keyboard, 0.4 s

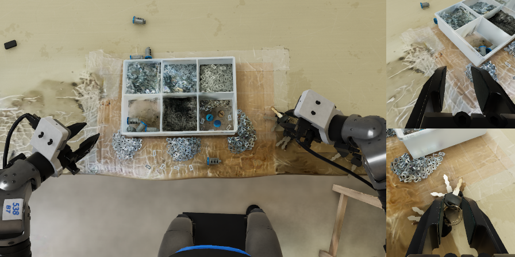R 149 668 162, -67 67 32, 45 1 89, 21. L -245 625 133, 50 57 65, 80 0 -61, 32. Camera 695, -6 98 21, 100 6 0

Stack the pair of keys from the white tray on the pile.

R> z14
